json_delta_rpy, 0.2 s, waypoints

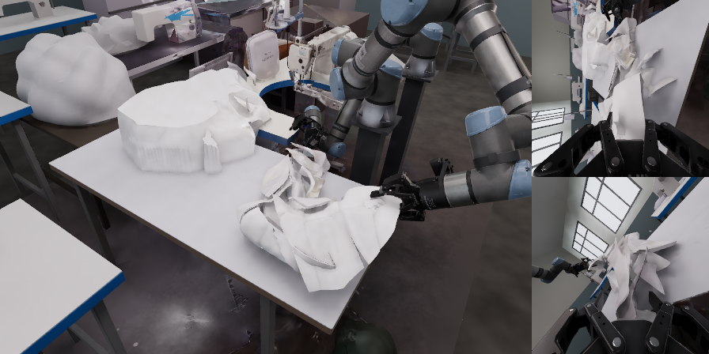R 161 497 25, -50 86 -4, 55 28 -79, 88. L -205 866 204, 83 9 -55, -54 -13 -83, 53. Camera -351 1600 810, 44 -66 -61, -83 -56 1

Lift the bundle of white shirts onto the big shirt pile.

{"right": {"position": {"x": -6.2, "y": 8.5, "z": -2.8}, "rotation": {"roll": -0.1, "pitch": 0.7, "yaw": 0.3}}, "left": {"position": {"x": 0.0, "y": -0.1, "z": 0.1}, "rotation": {"roll": -0.1, "pitch": 0.1, "yaw": 0.0}, "grip": 0.24}}
